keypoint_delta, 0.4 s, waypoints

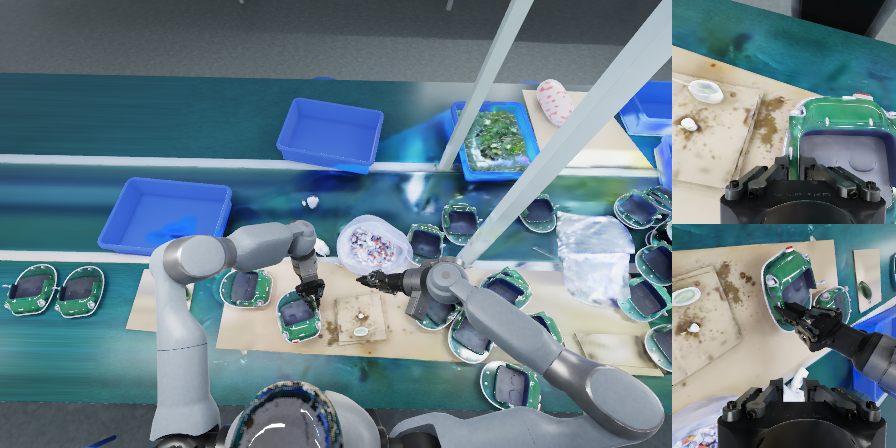R 87 998 338, -62 74 26, -71 -67 22, 20. L -54 1157 297, 13 88 -45, -95 -2 -30, 14. Camera 1233, 1 88 47, 100 -1 0

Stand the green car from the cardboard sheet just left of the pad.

R500500500497497501503503499 L510500506486513530462512514
